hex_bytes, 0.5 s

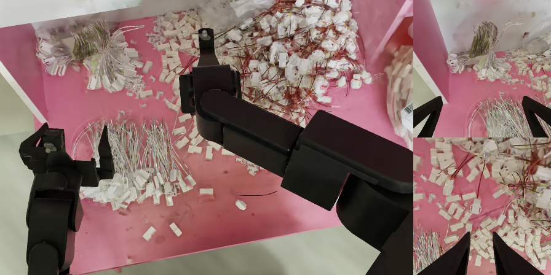R 5 979 412, -2 96 27, 100 0 8, 28. L -223 935 333, 5 34 94, 100 0 -5, 99. Camera 1053, 0 95 33, 100 0 0

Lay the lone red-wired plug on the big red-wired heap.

88B81498E7B0851929B4E80080080080080080002F
